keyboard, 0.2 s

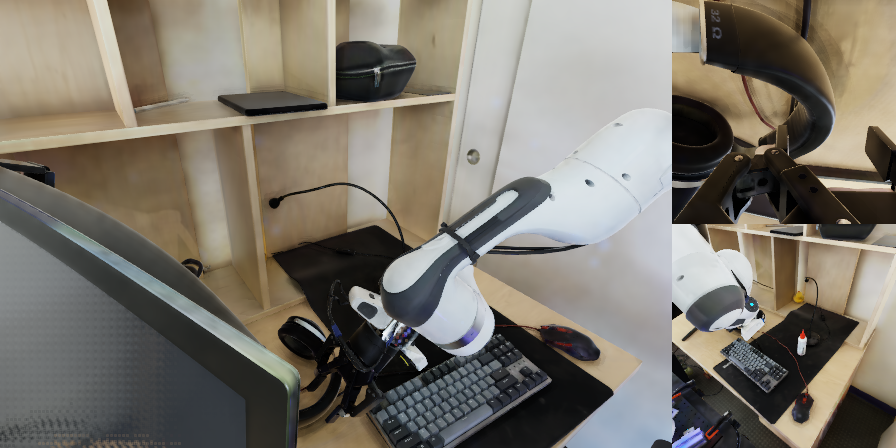R -25 566 430, -64 72 -26, 54 18 -82, 61. Camera 620, 0 45 89, 100 0 0

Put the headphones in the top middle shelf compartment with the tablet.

> a5 f7 s2 x1
